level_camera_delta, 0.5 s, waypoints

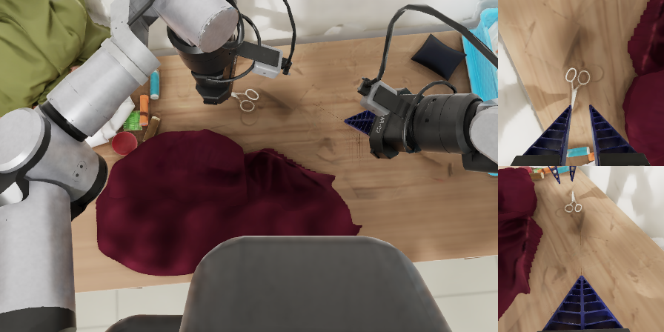R 154 821 291, -68 68 29, 39 0 92, 0. L -66 806 350, 15 99 0, -15 2 -99, 29. Camera 862, -3 97 25, 100 3 0

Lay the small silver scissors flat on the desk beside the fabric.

R520510504501503503499 L506510512499504508499
